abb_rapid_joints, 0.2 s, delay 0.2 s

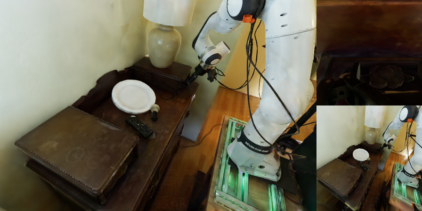R joints -22 28 -28 -126 81 147 -117, 408 -421 39, 49 1 -87, -1 100 1, 86. Camera 225 557 604, 28 -71 -64, -89 -44 9
MoveAbsJ [-21.7,27.8,-27.8,-125.8,81.3,146.7,-117.3], vmax, fine, tool0;
g_MoveTo 86.4;

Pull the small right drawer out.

MoveAbsJ [-21.6,28.4,-27.6,-124.8,81.5,146.9,-116.6], vmax, fine, tool0;
g_MoveTo 23.8;
